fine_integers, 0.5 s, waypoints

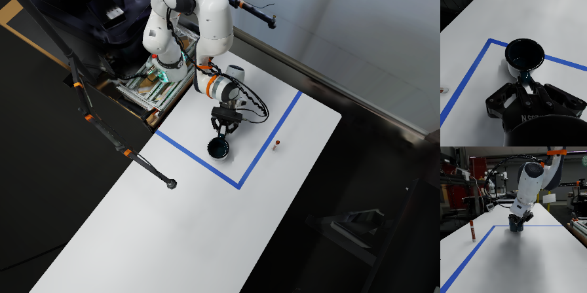R 412 -159 68, 20 -60 -78, -95 -32 0, 26. Camera 646 -521 1310, -16 24 -96, 82 57 0
41166,-15917,6784,21482,-15370,7566,2649

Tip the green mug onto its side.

43756,-19042,11884,21803,-19266,3459,30
